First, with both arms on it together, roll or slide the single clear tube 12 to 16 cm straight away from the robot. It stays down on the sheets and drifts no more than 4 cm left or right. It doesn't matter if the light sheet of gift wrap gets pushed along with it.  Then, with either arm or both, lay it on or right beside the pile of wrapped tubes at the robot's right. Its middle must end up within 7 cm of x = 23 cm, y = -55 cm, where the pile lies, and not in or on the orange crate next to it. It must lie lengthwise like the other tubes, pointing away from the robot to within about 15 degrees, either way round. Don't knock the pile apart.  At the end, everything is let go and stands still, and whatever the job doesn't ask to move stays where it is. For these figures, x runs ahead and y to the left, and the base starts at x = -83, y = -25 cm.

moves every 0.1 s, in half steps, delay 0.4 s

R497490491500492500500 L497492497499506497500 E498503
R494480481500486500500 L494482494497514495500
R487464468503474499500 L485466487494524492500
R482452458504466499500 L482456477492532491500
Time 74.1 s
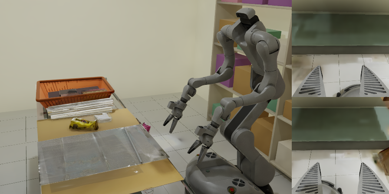C519 R540752771452586485468498595119e656648798 L575753663450586486469497595119e692648688 E500533

R473436455504458501460 L478442470491540489460
R472428451504454499460 L478434463488544485460
R470424450506452500460 L477428456486544485460
R470420444506452502460 L477426456486544485460
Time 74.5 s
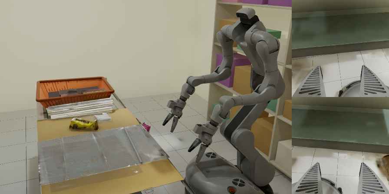C519 R539748765456587479455499589119e652649802 L574749664452588492481499598119e689647680 E500533

R473418443506452502462 L476422458487544487463
R478416440504452501487 L474418458487544487487
R479410436504452501500 L475416460487544487500
R482408433503452503500 L472410457487544487500
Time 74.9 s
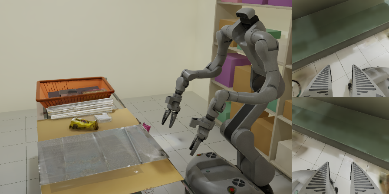C519 R537735752466588467428498569054e636648813 L571738661461592501514505599053e679638658 E500533

R486402428503454503500 L471406461487544489500
R493398420503454503500 L465398465488544492500
R501396414501454503500 L466394470488544492500
R505396413501456504500 L466392474488544492500
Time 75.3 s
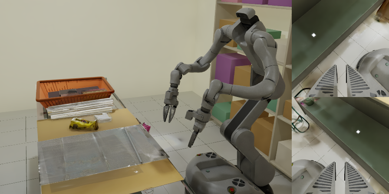C519 R537720737481590460408498539027e615642820 L569725658473596506547507588028e665620639 E500533

R514400412501460504500 L468388483488544492500
R522402408501462503500 L472386491490544491500
R522412415499466502500 L476394496492540493500e460400493
R519422424499470504500 L482406496491534495500e465398497
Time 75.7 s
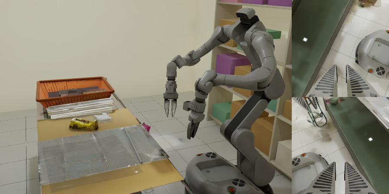C519 R542703721497591458400499506027e595630817 L568709655487599507574505568028e651599630 E500533

R516444444499478502500e457446465 L478418495494526498500
R512456458499484502500e464450475 L479434499496520499500
R496466473499490504500 L491462501498512499500
R500478481499494502500 L487470500497508501500
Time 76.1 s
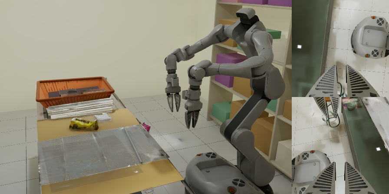C519 R549686705508591460402500480027e582620808 L568692655498600503591500542028e642582628 E500533

R505492491 L497488501e492476504
R504498495e494488500 L497492503e495484503
Re494490504 L492492499
R494498500
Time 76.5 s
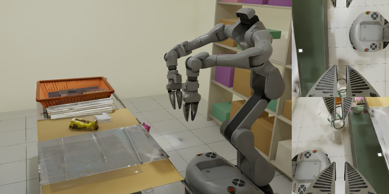C519 R551679698511591461405498470027e576612803 L566681655500600501595500531028e639570628 E500533

hold
hold
hold
hold
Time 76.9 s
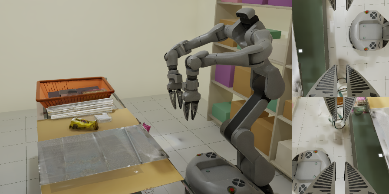C519 R552679697512591461405499469027e575610802 L566680655500600500595500530028e638568629 E500533

B505501500
B509503500
B514504500
B518506500
B520507500
B521508500
B521509500
B521509501
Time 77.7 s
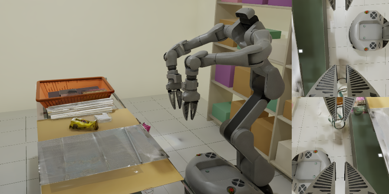C519 R550679696512591461405499469027e574610801 L564680655500600500596500530028e637568628 E500533

B521509500
B520508500
B520508500
B520508500
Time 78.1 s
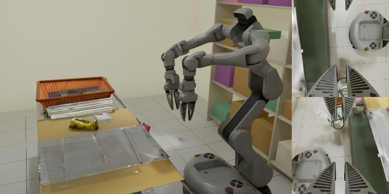C519 R546679693512591461405499469027e570610799 L560680652500600500596500530028e633568625 E500533

B521508501
B521509500
B521509500
B521509500
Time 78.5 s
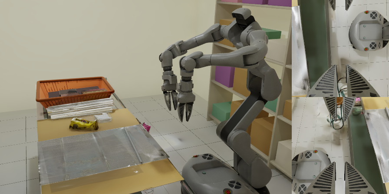C519 R542679690512591461405499469027e566610795 L557680649500600500596500530028e629568622 E500533

B521508500
B521508500
B521508500
B521508500
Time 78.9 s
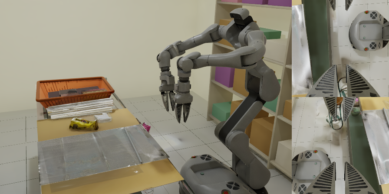C519 R539679687512591461405499469027e562610792 L553680646500600500596500530028e625568619 E500533

B521509500
B521509500
B520509501
B520509501
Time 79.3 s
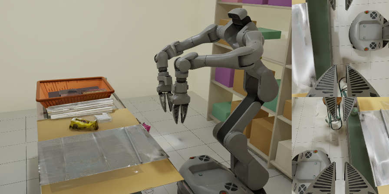C519 R535679684512591461405499469027e558610789 L549680643500600500596500530028e621568616 E500533

B520508500
B521508500
B521508500
B521508500
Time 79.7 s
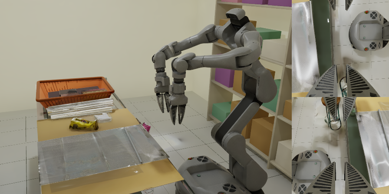C519 R531679681512591461405499469027e554610786 L545680640500600500596500530028e617568613 E500533

B521508501
B521509501
B521509500
B521509500
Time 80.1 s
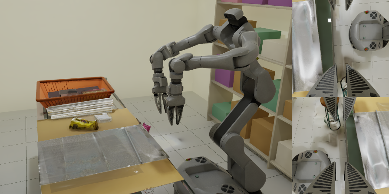C519 R527679678512591461405499469027e550610783 L541680637500600500596500530028e614568610 E500533

B521509501
B521508500
B521508500
B520508501
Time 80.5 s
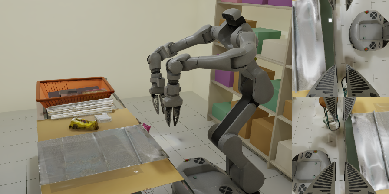C519 R523679675512591461405499469027e546610780 L537680634500600500596500530028e610568607 E500533

B520508501
B520508500
B521508500
B521509501
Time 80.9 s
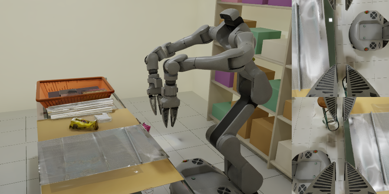C519 R519679672512591461405499469027e543610777 L533680630500600500596500530028e606568604 E500533

B521509501
B521509500
B521509500
B521508501
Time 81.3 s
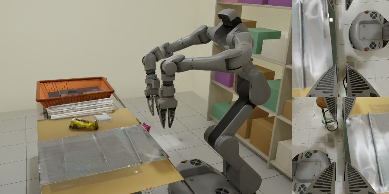C519 R515679669512591461405499469027e539610774 L529680628500600500595500530028e602568601 E500533

B521508501
B521508500
B521508500
B521509501
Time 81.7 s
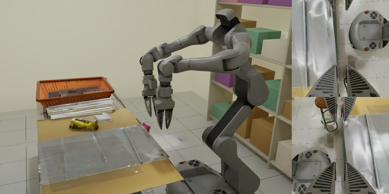C519 R511679666512591461405499469027e535610771 L526680624500600500595500530028e598568598 E500533

B520509500
B520509500
B520508501
B521508501
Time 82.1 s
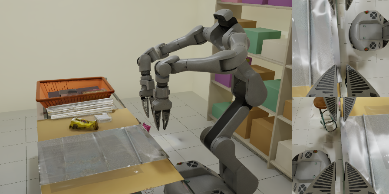C519 R507679663512591461405499469027e531610768 L522680621500600500595500530028e594568595 E500533

B521508500
B521508500
B521509501
B521509501
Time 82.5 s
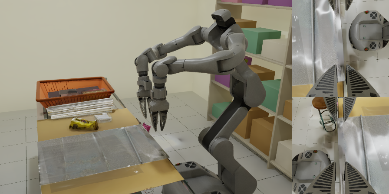C519 R504679660512591461405499469027e527610765 L518680618500600500595500530028e590568592 E500533

B521509500
B521508500
B521508501
B521508501
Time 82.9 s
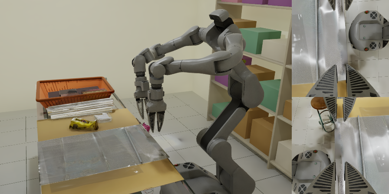C519 R500679657512591461405499469027e523610762 L514680615500600500595500530028e587568589 E500533

B520508500
B520509500
B520509501
B521509501
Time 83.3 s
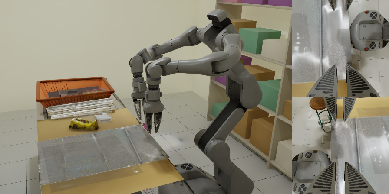C519 R496679654512591461405499469027e519610759 L510680612500600500595500530028e583568586 E500533

B521508500
B521508500
B521508501
B521508501
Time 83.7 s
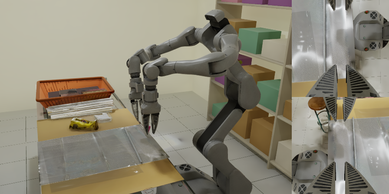C519 R492679651512591461405499469027e515610756 L506680609500600500595500530028e579568583 E500533

B521509500
B521509500
B521509501
B521509501
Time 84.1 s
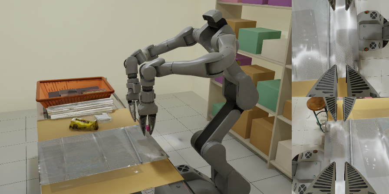C519 R488679648512591461405499469027e511610753 L502680606500600500595500530028e575568580 E500533

B521508500
B521508500
B520508501
B520508501
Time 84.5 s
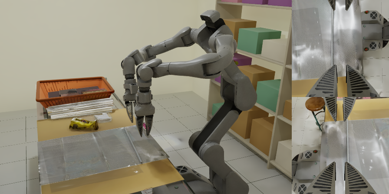C519 R484679644512591461405499469027e507610750 L499680603500600500595500530028e571568577 E500533

B516507500
B511505500
B507504501
hold
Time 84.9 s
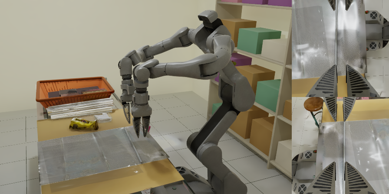C519 R480679641512591461405499469027e504610747 L495680600500600500595500530028e567568574 E500533

hold
hold
hold
R500506500 L498508499
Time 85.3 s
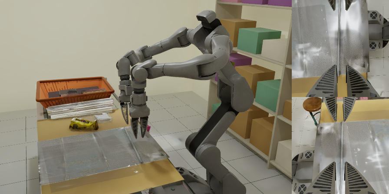C519 R478679640512591461405499469027e501610745 L492680598500600500595500530028e565568572 E500533

R499512502 L496514501
R499524504 L497526503
R499534504500502500500 L497536503503502499500e485492508
R499538504500504500500 L499540504e482488509
R498538506e504508508 L480520497499504504500
R498536506500504500500e504506508 L485526501
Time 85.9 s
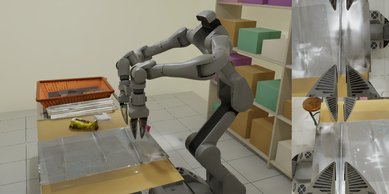C519 R478679639512591461405499469027e501611745 L491681597499600500595501530028e564568572 E500533

R494532504 L493534502
R499530502 L499536502501502498500e482500511
R503530503 L499532502e482494511
R504526501 L485514499
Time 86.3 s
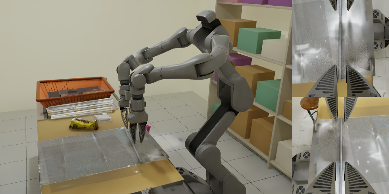C519 R477687640511591460404498470027e503613746 L490688598500600501596500528028e561567574 E500533

R502522501500502500500 L491514501
R502518501 L499516502
R502516501 L503516503
R501510498 L505514504
